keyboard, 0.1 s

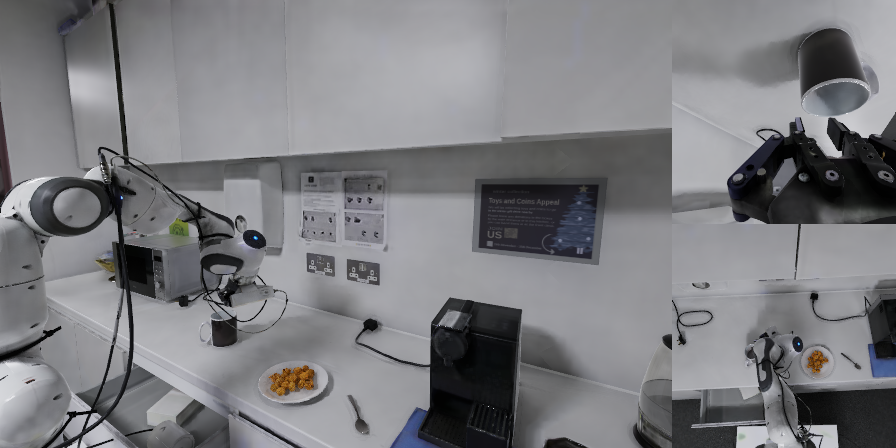R -361 419 1098, -38 75 53, -80 1 -59, 36. Camera 562, 0 14 99, 100 1 0

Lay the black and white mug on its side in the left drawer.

> x1
